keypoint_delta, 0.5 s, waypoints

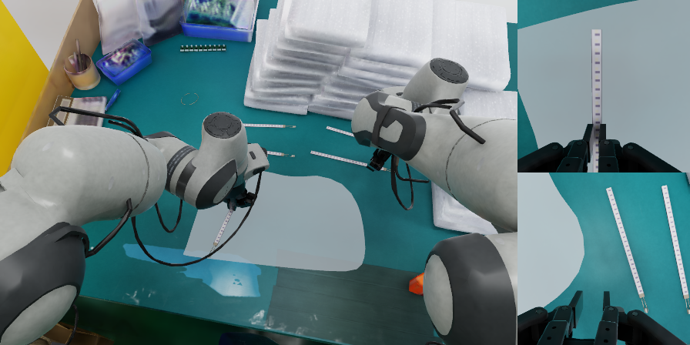R 295 820 486, -9 99 8, 57 -1 82, 26. L -68 895 401, 1 100 0, 93 -1 -37, 10. Camera 954, 0 87 49, 100 0 0

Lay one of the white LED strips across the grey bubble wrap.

R476551558520501477507502495 L562501492490501506506501492
